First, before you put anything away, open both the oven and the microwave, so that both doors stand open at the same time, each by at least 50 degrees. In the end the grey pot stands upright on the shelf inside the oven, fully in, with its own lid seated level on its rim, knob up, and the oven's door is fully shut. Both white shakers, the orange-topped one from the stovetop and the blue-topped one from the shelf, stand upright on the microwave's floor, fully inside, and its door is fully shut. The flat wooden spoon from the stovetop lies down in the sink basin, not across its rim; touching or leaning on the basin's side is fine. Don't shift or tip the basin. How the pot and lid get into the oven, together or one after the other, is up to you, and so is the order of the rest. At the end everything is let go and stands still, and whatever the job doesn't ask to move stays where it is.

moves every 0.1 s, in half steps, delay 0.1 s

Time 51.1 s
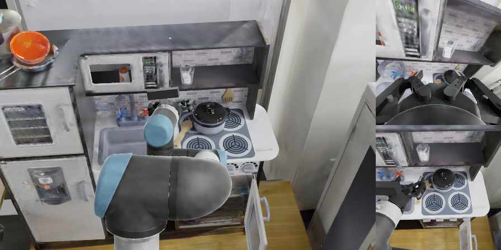C545 R492725504512541590598481495085

R498508500
R498508500
R498506500
R498504500
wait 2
R504506504500504500500
R512520516498510498500
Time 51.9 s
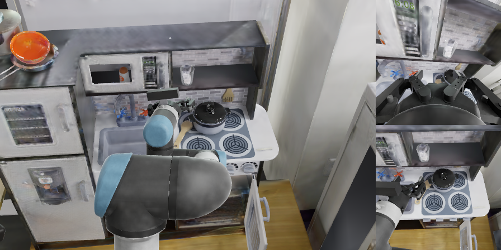C545 R492725504512542590598481495085

R524538532496522496500
R535556546496530492500
R541568549496538488500
R541576547496542486500
R539578539496546484500
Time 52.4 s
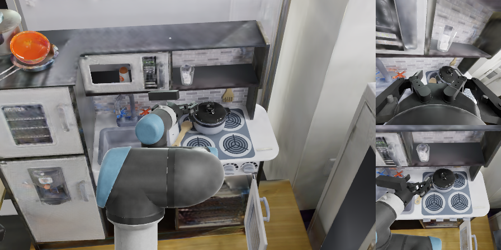C545 R499736512533543584594475476085

R532578530498544484500
R524572520500540484500
R516562510500534484500
R510546504500528486500
R504528500500518492500
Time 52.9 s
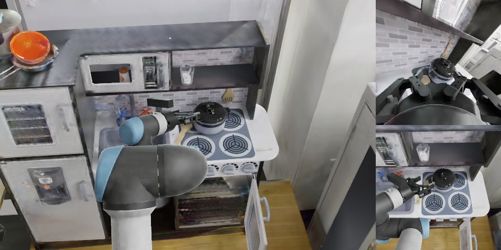C545 R505752517562538568578464449085

R500512502502508496500
hold
hold
hold
hold
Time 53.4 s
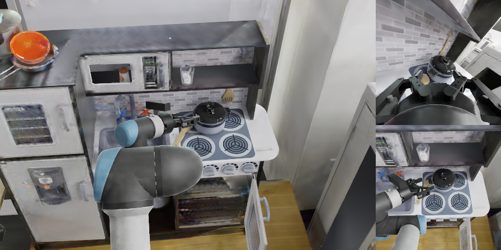C545 R505755517567535565574462444085

R508504508
R516508516
R524512522
R524512522
R526512522
R526512522
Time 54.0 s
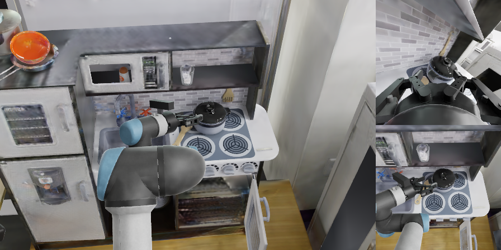C545 R509757521567535565574462445085

R528512522
R522510518
R518508500506504508500
R516508482514506516500
R514508476516506518500
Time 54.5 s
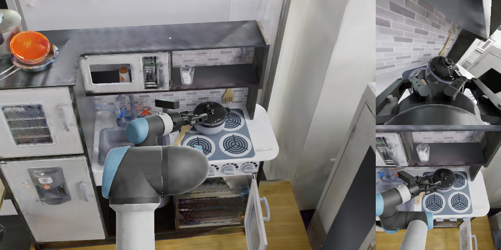C545 R513759523567536565574465443085

R514512476516506518500
R514514474516506518500
R514510474516508516500
R510508476516506514491
R506508478518506514491
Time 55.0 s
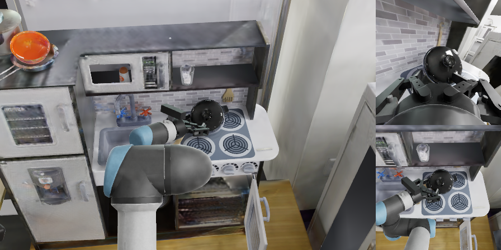C545 R515761518566535567575483436085

R504506482514502510492
R504504484514504510500
R504506484512504508500
R504508482514504510500
R504504482510500504485
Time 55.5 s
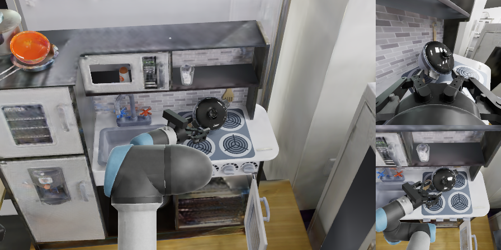C545 R515763514565533569573497432077

R502502482506498500485
R502500482504496496485
R502500484504496496500
R504500488
R506500490502498498485
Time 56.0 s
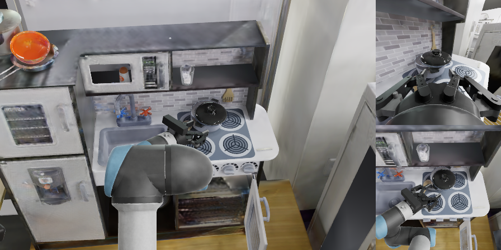C545 R514763510563529572575500434061

R506500490502498496485
R506500488504498496485
R506500490
R506502490502498498500
R506502492
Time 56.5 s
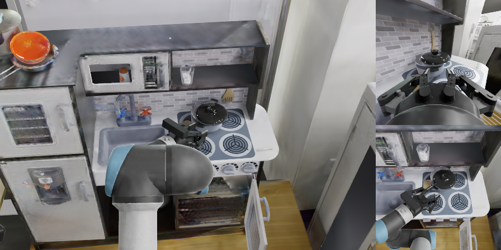C545 R514762509563526573576500435046

R506500492502498498500
R504500496
R502500500
R500502502
R498500504
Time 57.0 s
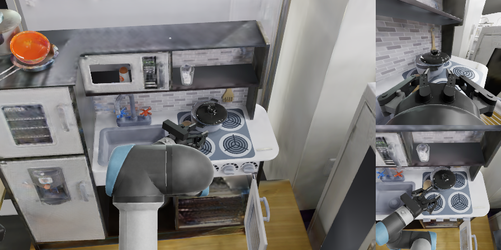C545 R515762508562525574577500436046

R498500502
R496500504
R496502502
R496502504
R496502502
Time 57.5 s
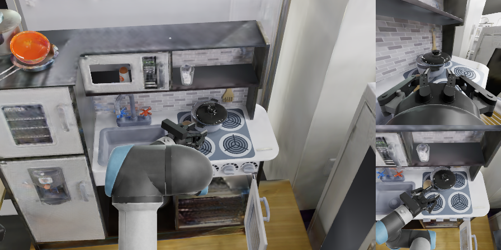C545 R514762508562525574577500436046

R496500504
hold
hold
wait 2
R502474500498490500500
R504448500496478502500
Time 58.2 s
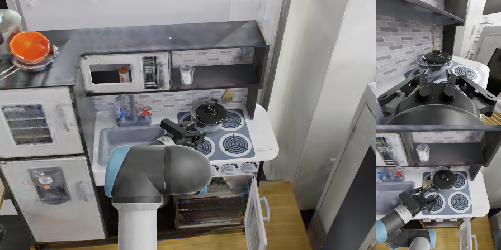C545 R513762509562525574577500436046

R516430510496470502500
R526432520496470502500
R526452520498480502500
R518472512498488502500
R512486508
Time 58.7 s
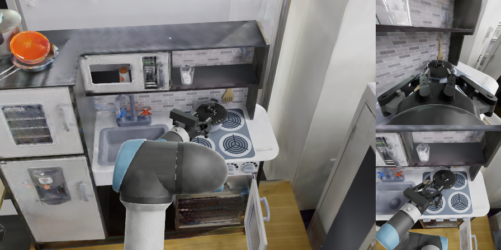C545 R516751512546528584588500452046

R512486506500496500500
R512486506
R512486504500496500500
R510486504
R510486504500496500500
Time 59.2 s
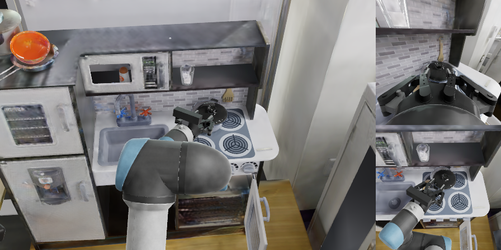C545 R518750513544529585589500455046

R508488504
R510488504
R508488502502498500500
R508486504
R508486504
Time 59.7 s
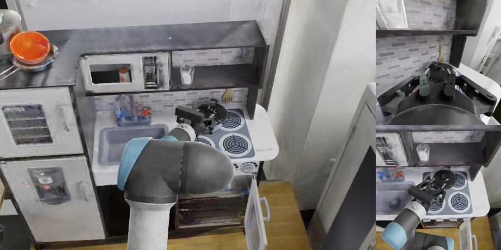C545 R519750514542529586590500456046

R508486504500498500500
R508488502
R508486502
R508488502502498500500
R508486504
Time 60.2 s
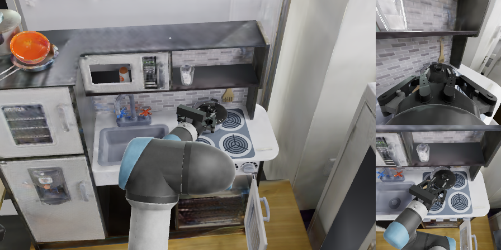C545 R519749515540530586591500458046

R508486504500496500500
R508488502
R508490500
R506490500
R504490500
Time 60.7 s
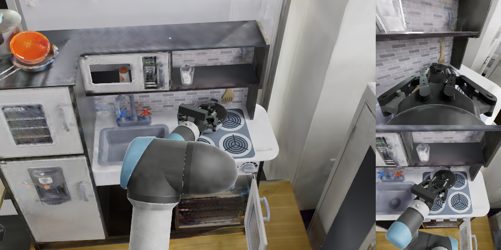C545 R520748516539530587591500460046

R502494500
hold
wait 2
R510504520
R527516560
R533524576
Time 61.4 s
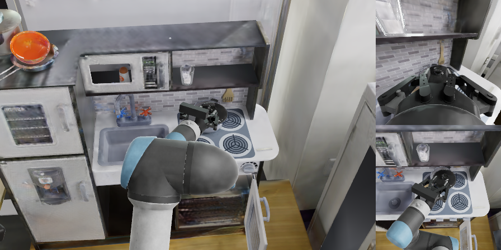C545 R522747518539530587591500459046

R521522552
R506514516
R500508500
R500508500
R500508500
R500506500
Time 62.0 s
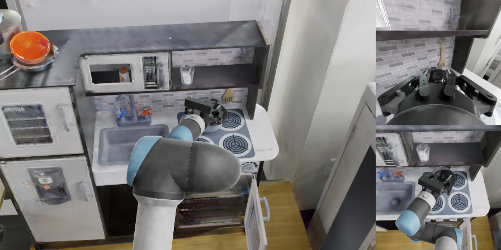C545 R525750526539529587591500459046

R500504500
hold
hold
R500502502500500500460
R500502502500500500460
R500502502500500500460
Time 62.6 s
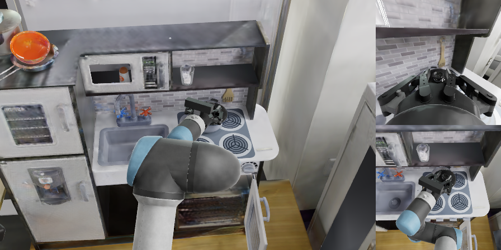C545 R525750526539530587591500459038

R500500500500500500470
R500500500500500500471
R500500500500500500471
R500492500
R500484500
R492486508
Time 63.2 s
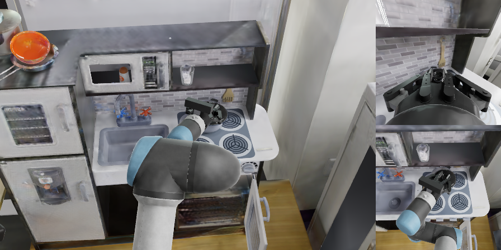C545 R525750526539530587591500459029

R486490518
R480494526
R480496524
R486500514
R492506506
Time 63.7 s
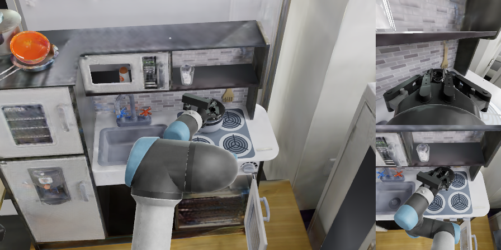C545 R522749530539530587591500459029

R496506500
R496504500
R496500500502500500522
R496502500502500500522
R496500500502500500522
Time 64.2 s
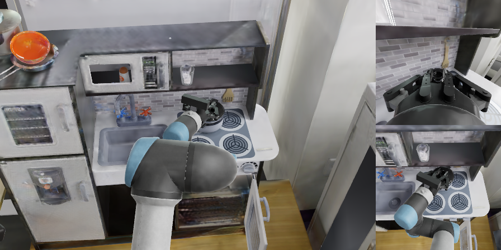C545 R522750530539530587591500459033

R496498500500500500515
R482468466
R465440430
R469444438
R486470474
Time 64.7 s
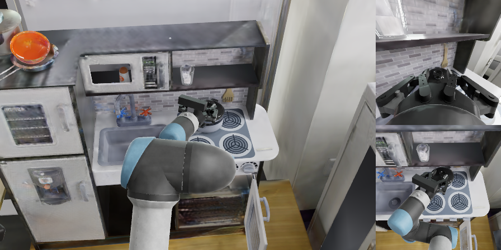C545 R519746523539530587591499459051

R498492500
R498494500
R498494500
R498494500
R498494500
R498496500
R498496500
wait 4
R496510490
R481536462504498498500
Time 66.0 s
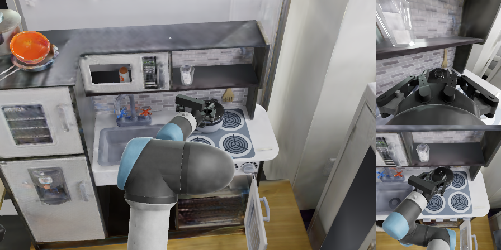C545 R518743521539530587591500459051

R465568424506498498500
R455588399506498498500
R459584397504498498500
R471560422
R487534460
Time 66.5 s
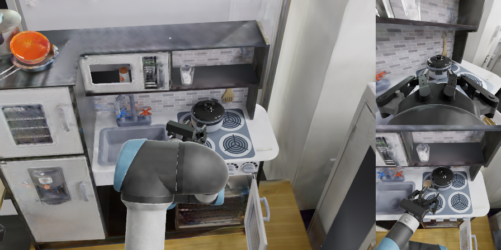C545 R510756504538525589592500461051

R496516488
R500512498
R500512498
R502512498
R502512498
R502508498
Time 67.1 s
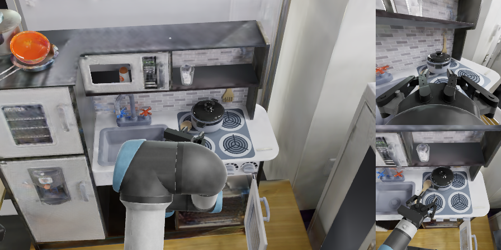C545 R509758501538525589592500461051

R502504500
R502502500
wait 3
R514472532
R527444566498500500500
R529444568
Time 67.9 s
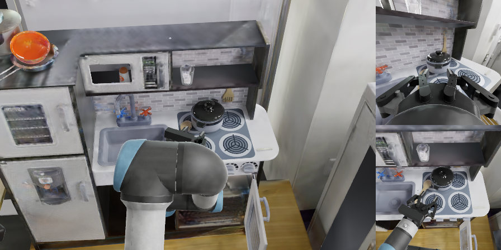C545 R511757504538526589592500461051

R521466548
R512486530500500502500
R512488532
R512490530
R514488532
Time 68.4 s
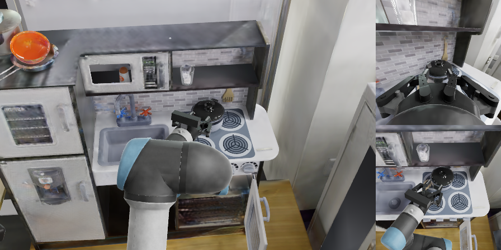C545 R515751514538527589592500461051

R512490532498500500500
R512492528
R510496526
R510498524
R508500524
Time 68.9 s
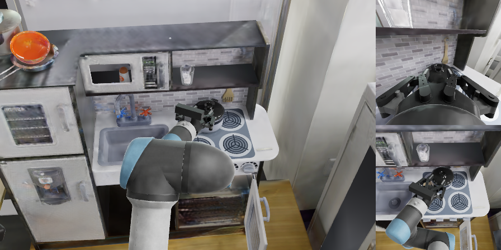C545 R517750520538528588592500461051

R508500520
R508500518
R508500516
R506500516498500502500
R506500514
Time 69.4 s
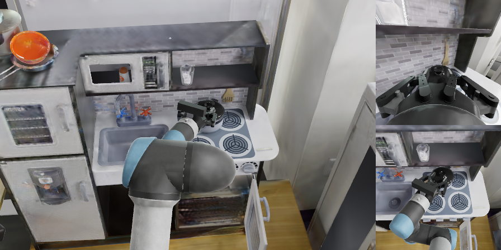C545 R519751524538528588592500461051

R506500512
R506496512
R504498512
R504498510
R504498508
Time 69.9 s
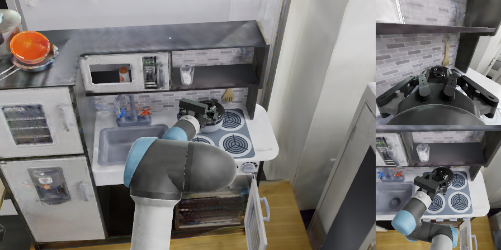C545 R520751527537529588592500461051

R504498508
R502498508
R502500508
R502498506
R502498506
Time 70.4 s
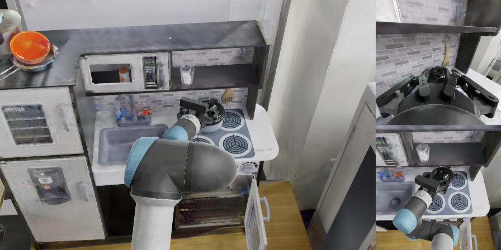C545 R521751528537529588592500461051

R502498506
R504498508
R504498508
R504498508
R502500506
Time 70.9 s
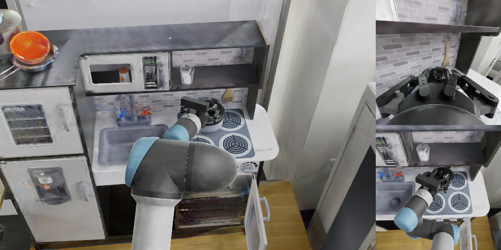C545 R521751529537529588592500461051

R502500506
R502500506
R502498504
hold
hold
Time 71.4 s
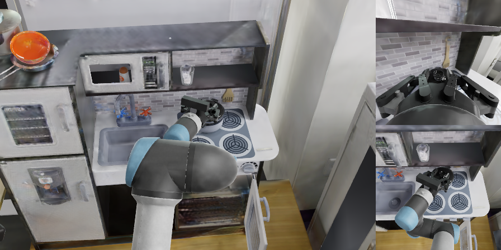C545 R522751530537529588592500461051

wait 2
R500496502498500500460
R500494504498500500460
R500494502500500500460
R500494502502500500465
R500496500502500500470
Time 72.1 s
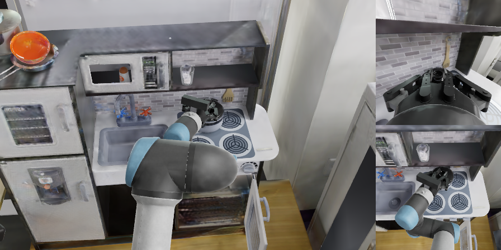C545 R522751530537530588592500461030

R500498500500500500470
R500496500500500500470
R498492500
R498494500
R498498500
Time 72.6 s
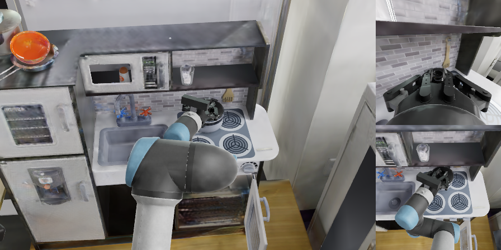C545 R522751530537530588592500461030

hold
R498502500
R498500500500500500521
R498500500500500500521
R498500500500500500521
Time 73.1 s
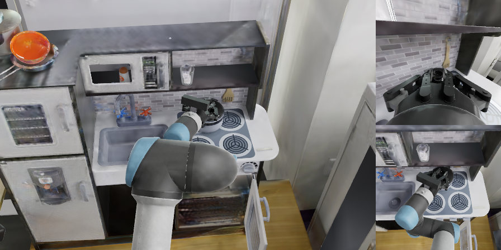C545 R522751530537530588592500461033

R498498500500500500515
hold
hold
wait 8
R485472464
R471444430
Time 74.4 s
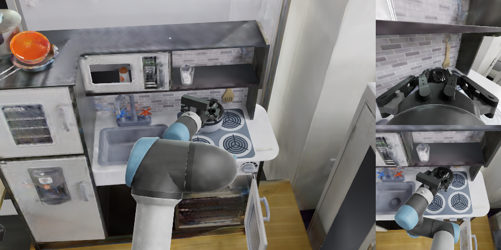C545 R521751530537530588592500461051

R473448438
R488476474
hold
hold
hold
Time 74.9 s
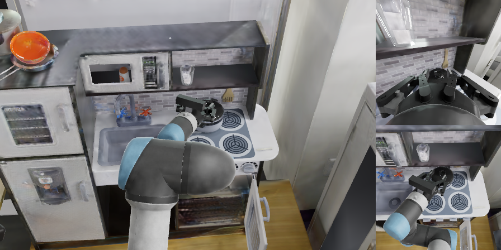C545 R518744522537530588592500461051

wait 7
R496514488
R481538460504500498500
R467566424506498498500
R459580399508498496500
R463572397506498498500
R473548422
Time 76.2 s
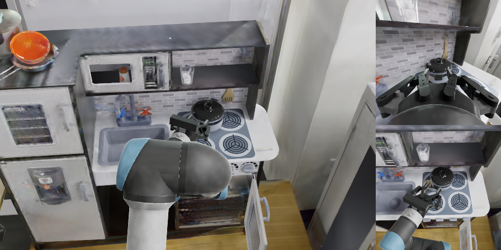C545 R512755508537526589592500462051

R487522462
R496506490
hold
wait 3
R510506528
R529520574
